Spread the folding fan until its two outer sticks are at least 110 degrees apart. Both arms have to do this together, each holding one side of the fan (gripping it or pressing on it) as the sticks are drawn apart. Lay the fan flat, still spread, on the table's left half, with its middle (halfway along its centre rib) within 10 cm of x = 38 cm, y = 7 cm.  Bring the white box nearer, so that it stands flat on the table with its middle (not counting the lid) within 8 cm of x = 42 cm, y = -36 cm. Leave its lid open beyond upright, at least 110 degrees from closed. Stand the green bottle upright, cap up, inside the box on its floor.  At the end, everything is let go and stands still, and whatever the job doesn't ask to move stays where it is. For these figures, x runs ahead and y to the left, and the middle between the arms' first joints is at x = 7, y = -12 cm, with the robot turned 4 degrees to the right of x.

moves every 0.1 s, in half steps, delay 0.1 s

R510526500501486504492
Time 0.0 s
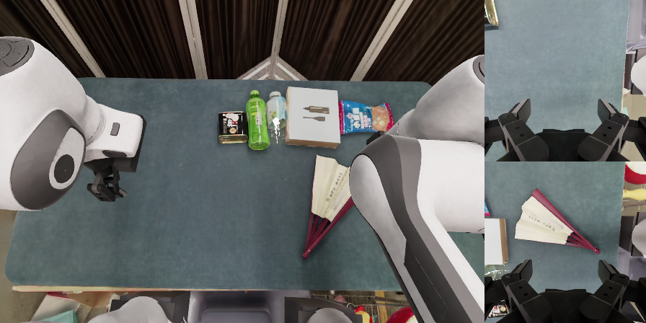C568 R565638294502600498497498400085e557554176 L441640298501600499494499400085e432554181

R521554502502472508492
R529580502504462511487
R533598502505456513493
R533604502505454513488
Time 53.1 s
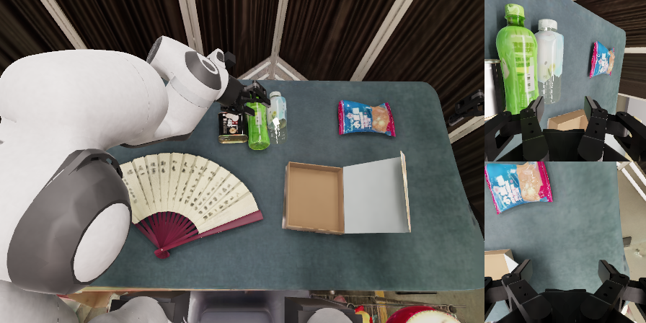C568 R638651334489599494597509477085e576555244 L514675361570572504572430504052e448563265

L459524559
L462528565499500504493
L465534572499500504493
L468536574499502506500
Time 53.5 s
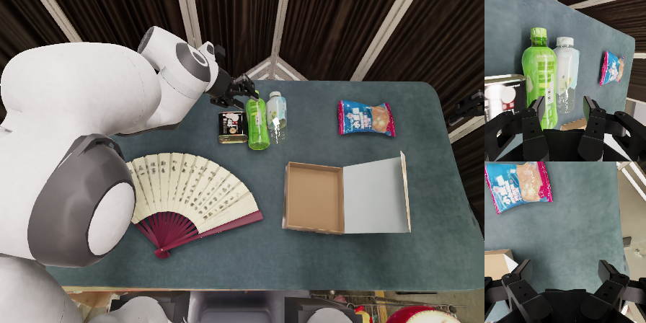C568 R638651334489599494597509477085e576555244 L506678369566575505575434505047e447566269

L470544585
L477548588498502502500
L482548587
L491538567
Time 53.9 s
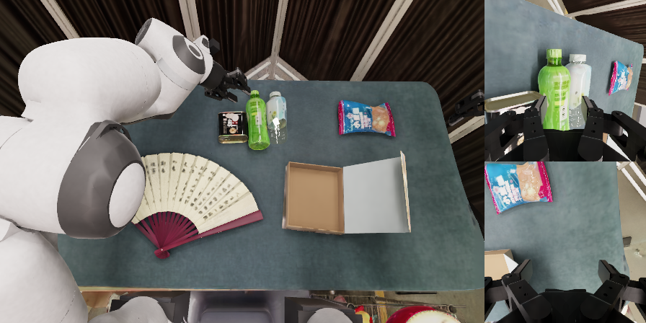C568 R638651334489599494597509477085e576555244 L500682378564577505577436505045e447571275

L499534559
L505530554
L506526552
L503526548
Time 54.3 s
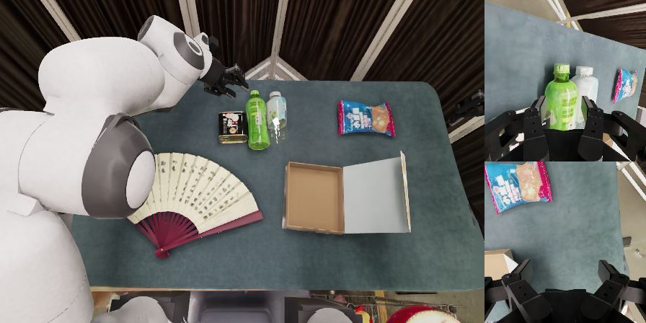C568 R638651334489599494597509477085e576555244 L500686384564577505577436505045e448578280

L502524542
L499522539
L499520537500502500500
L499518535
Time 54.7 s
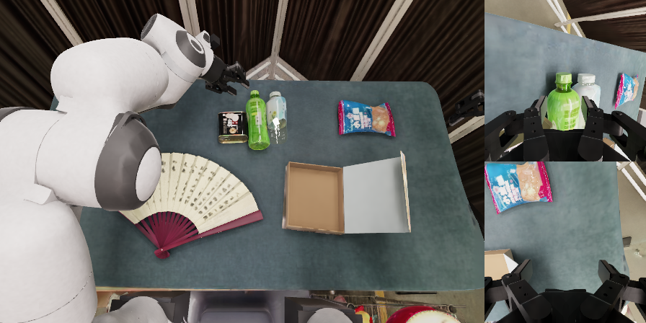C568 R638651334489599494597509477085e576555244 L500689388563577505577436505045e448582283

L501518535
L501516528
L501514524
L500512518
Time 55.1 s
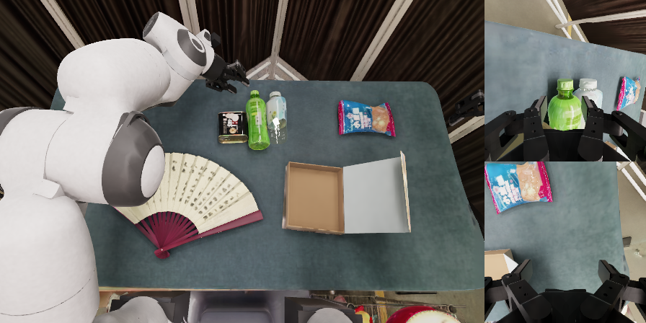C568 R638651334489599494597509477085e576555244 L500690391563577505577437505045e448584284

L499510516
L499508515
L498506513
L498506513
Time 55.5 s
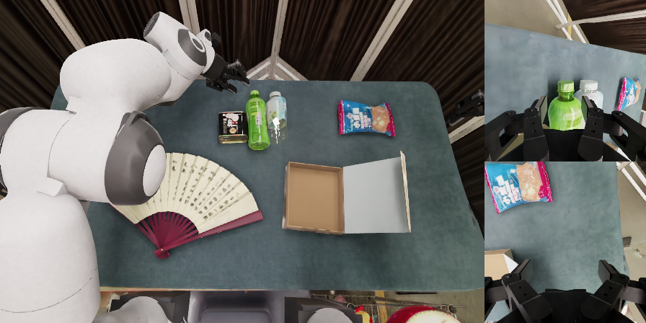C568 R638651334489599494597509477085e576555244 L500691392563577505577437505045e448585285

L498506509
L499504506
hold
hold
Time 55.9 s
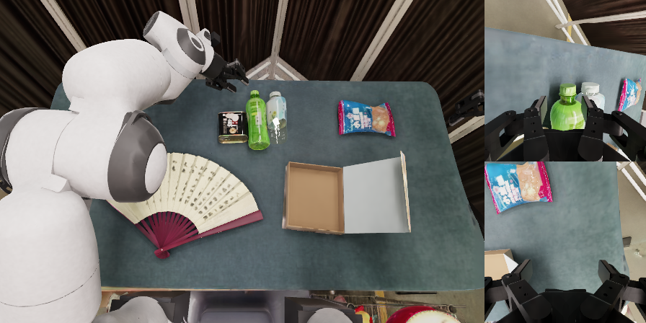C568 R638651334489599494597509477085e576555244 L500692393563577504577436505045e448587286

L504496497
L504496497
L501498496
L501498496
L501498496
L501498496
L501498496
L501498496
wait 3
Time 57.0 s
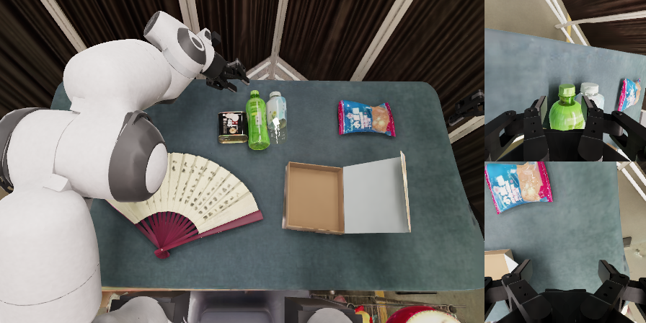C568 R638651334489599494597509477085e576555244 L500692393564577504577436505045e448587287

hold
L516516497
L534534495
L532532498
L536542505
L535546511
L532546516
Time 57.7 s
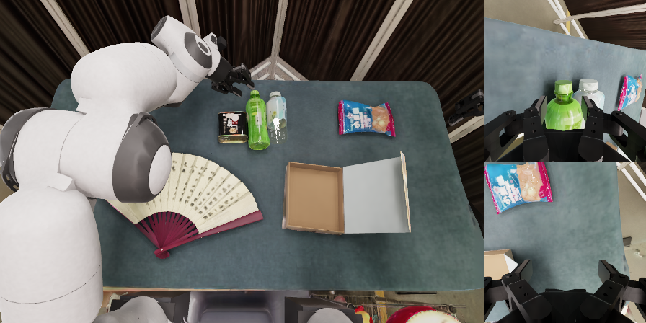C568 R638651334489599494597509477085e576555244 L505695391564577502577436505045e449588287

L531544520
L527538523504496499500
L523534526504494499500
L520528527504494499500
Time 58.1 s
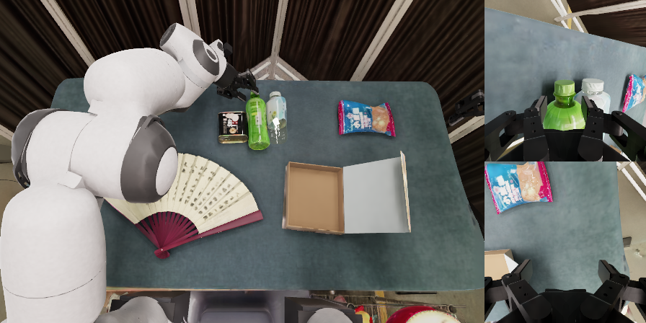C568 R638651334489599494597509477085e576555244 L508700389563577501577437505045e451591288

L518526529504494499500
L520524529504496499500
L520526529506496499500
L521528526506496499500
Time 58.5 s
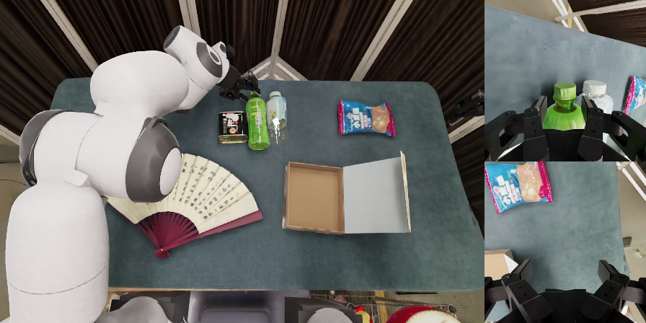C568 R638651334489599494597509477085e576555244 L510702390563577501577437505045e452593289

L517524525504496499500
L513520526504496499500
L509516527504496499500
L507512525506496499500
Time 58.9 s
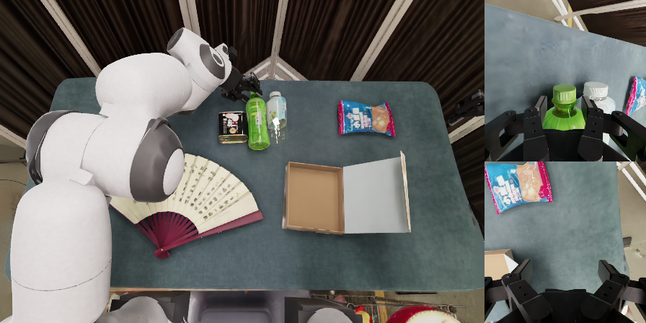C568 R638651334489599494597509477085e576555244 L512703390563577501577437505045e453594289

L507512523506496499500
L507512523504496499500
L508512519
L507510515
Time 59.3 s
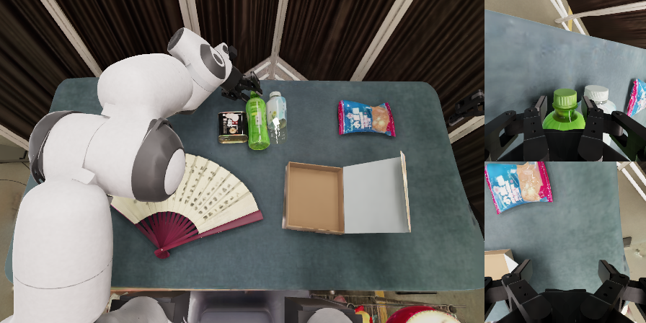C568 R638651334489599494597509477085e576555244 L512704392563578503577437505045e453595290

L506506509
L503502504
L500498502
L498496498
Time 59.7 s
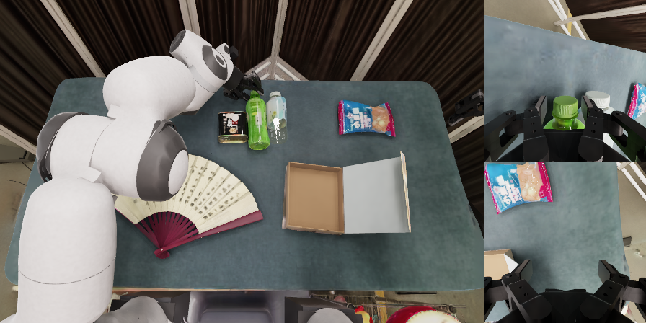C568 R638651334489599494597509477085e576555244 L513706393564577504577436505045e454598290

L496496499
L495498497
L495498497
L495498497
L497498496
L497498496
L499498496
L499498496
L499498496500500500460
L499498496500500500460
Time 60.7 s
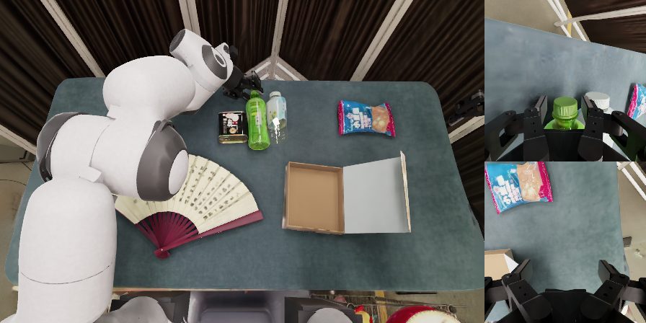C568 R638651334489599494597509477085e576555244 L513705394564577504577436505043e454598290

L499498496500500500460
L499498494500500500469
L499500494500500500472
L499498494500500500472
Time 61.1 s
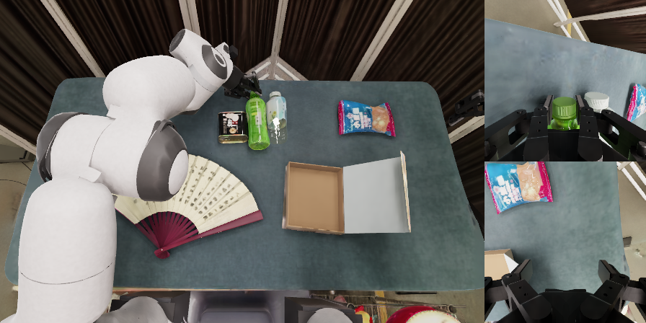C568 R638651334489599494597509477085e576555244 L513705394564577504577436506028e454598290

L499500494500500500472
L499500496
hold
hold
hold
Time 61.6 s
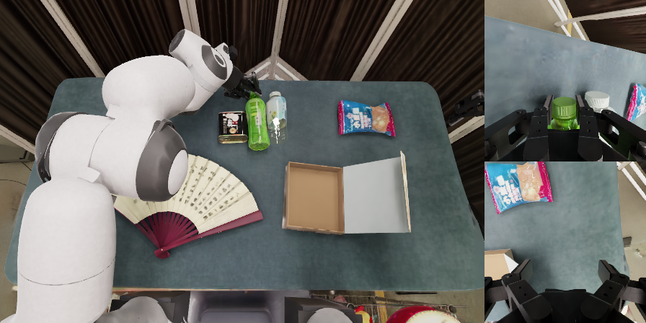C568 R638651334489599494597509477085e576555244 L512705393564577504577436506028e453597290

L501472494516502501490
L502446489533502502490
L504422479545502503490
L503406473554502504490
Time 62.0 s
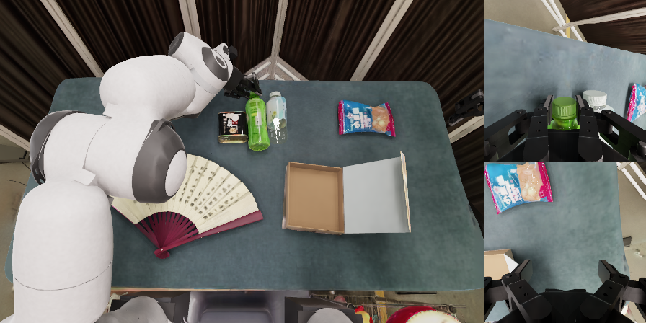C568 R638651334489599494597509477085e576555244 L513703393564577510577436501028e453593288

L499402462556502505490
L495404454556502505490
L494410448554502504490
L495414446553504502490
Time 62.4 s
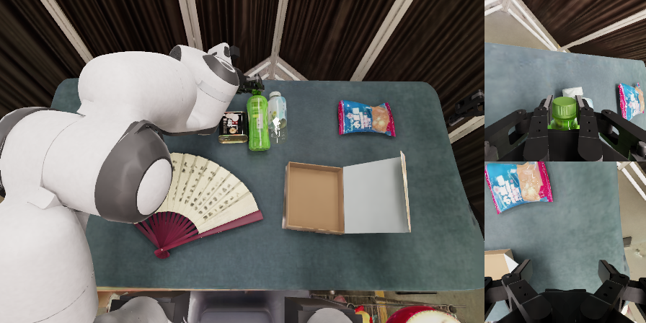C568 R638651334489599494597509477085e576555244 L514690389562572532578440484028e452579280

L495424444552510494490
L495430446549516488490
L494438448548522482490
L495440452547526479490
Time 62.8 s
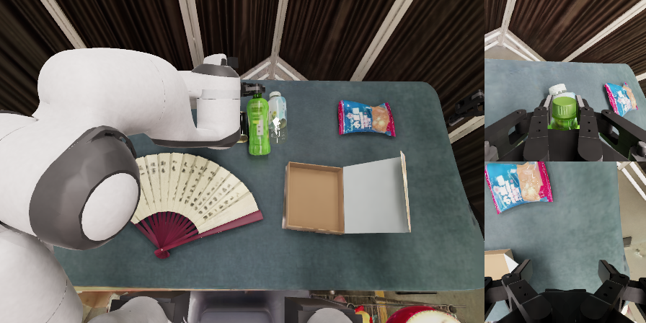C568 R638651334489599494597509477085e576555244 L513680380564560547576444467028e447570273

L495446454544530475490
L493450454544530473490
L493454454542532473490
L493456454542534473490
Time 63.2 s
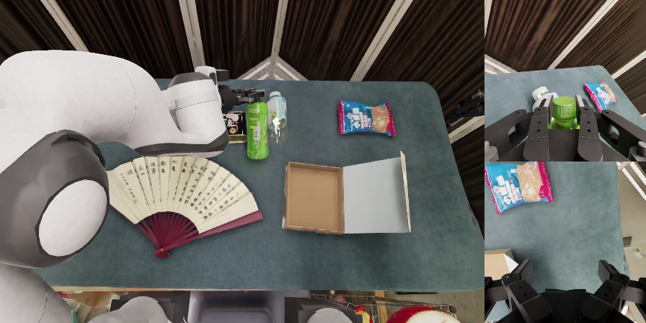C568 R638651334489599494597509477085e576555244 L513673373577542548564444447028e441565269

L495460454542536475490
L497464456540538476490
L497464454540540478490
L497464454541540480490
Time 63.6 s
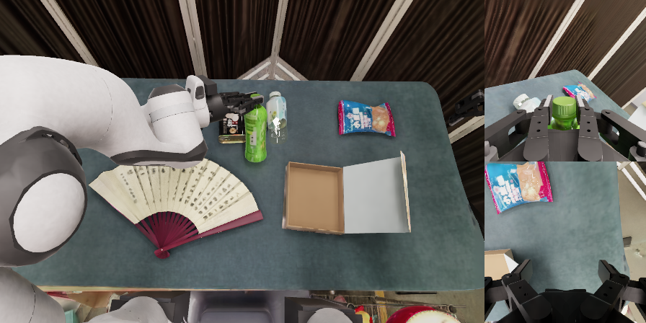C568 R638651334489599494597509477085e576555244 L512668365588524540547449428028e436563267

L497462454541540482490
L495460454541540482490
L499452451542540484490
L501444451544540483490
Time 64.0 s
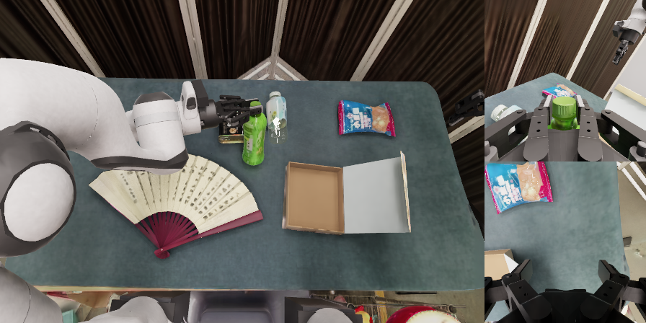C568 R638651334489599494597509477085e576555244 L512664356596511526528462412028e433564268

L511424441546536487490
L521404429549534488490
L532398424543530490490
L539396421539528492490
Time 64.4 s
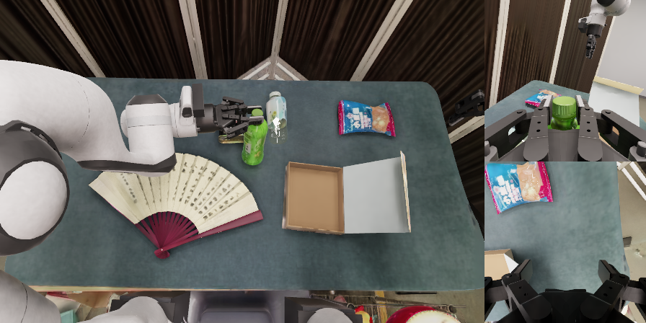C568 R638651334489599494597509477085e576555244 L513659346599504511512481403028e432563266

L539406429531526494490
L550422431525524493490
L558436433519524492490
L563448437515522493490
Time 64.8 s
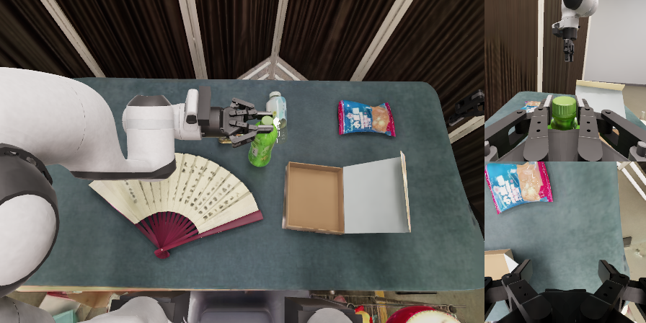C568 R638651334489599494597509477085e576555244 L519650335600503502502494400028e434558259

L572456439511522492490
L576462442507522493490
L581464445507520493490
L562464465505516493490
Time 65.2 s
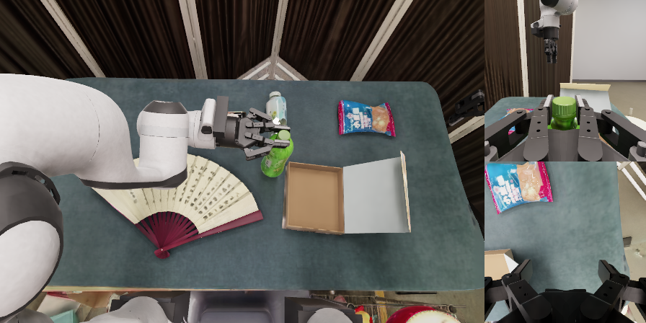C568 R638651334489599494597509477085e576555244 L529649324600503492492497400028e437556257

L565466467505514493490
L568468470505512493490
L573470467505512493490
L566472475505510493490
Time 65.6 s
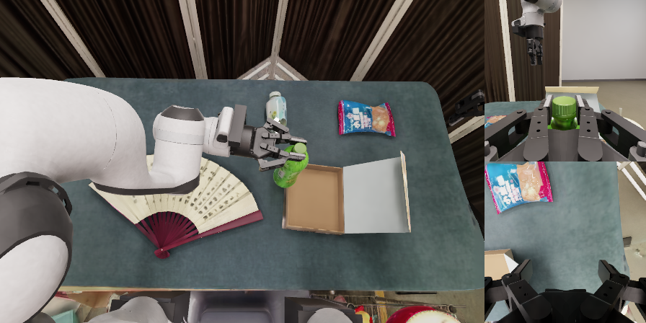C568 R638651334489599494597509477085e576555244 L538649316599502485485498401028e440556256

L563472479503510493490
L557472487503508493490
L552472494503506493490
L549472499503506493490
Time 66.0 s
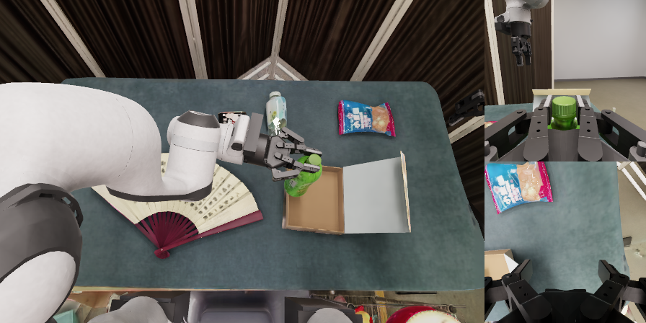C568 R638651334489599494597509477085e576555244 L545649309598503480480498402028e443556256

L543472502502506491490
L540470506502504491490
L539470511502504491490
L537470513502504491490
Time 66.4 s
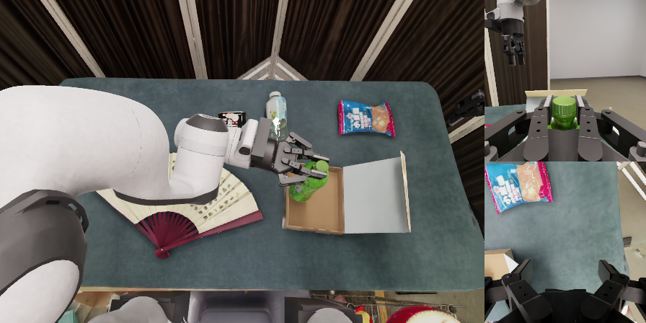C568 R638651334489599494597509477085e576555244 L549650306597504477477498403028e444556255

L537470513502504491490
L539470513502504489490
L536470517502502489490
L532470520502502489490
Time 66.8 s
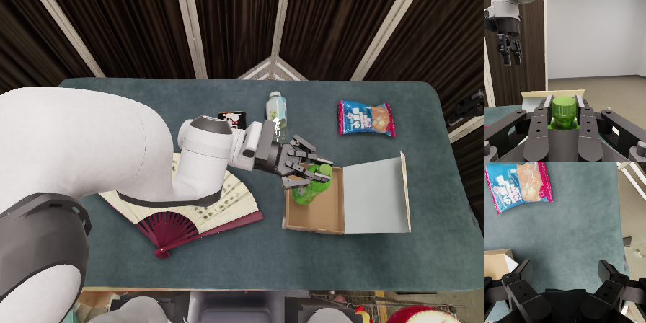C568 R638651334489599494597509477085e576555244 L550650304597504476476498403028e444556255

L529470525502502491490
L526468528502500491490
L526468528502500491490
L525468526502500489490
